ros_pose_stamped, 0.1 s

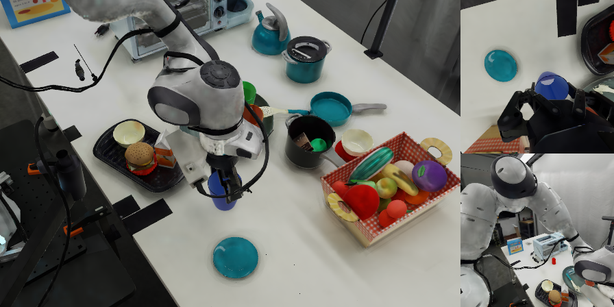R 464 -223 65, 0 0 -100, 19 98 0, 78. Camera 102 -756 982, 37 51 -78, 81 -58 0
pose: {position: {x: 0.4641, y: -0.2231, z: 0.0648}, orientation: {x: 0.094, y: 0.996, z: -0.001, w: 0.001}}
gripper: {position: 0.0775}

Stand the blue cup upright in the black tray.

pose: {position: {x: 0.4613, y: -0.2194, z: 0.0907}, orientation: {x: 0.065, y: 0.998, z: 0.000, w: 0.001}}
gripper: {position: 0.0571}
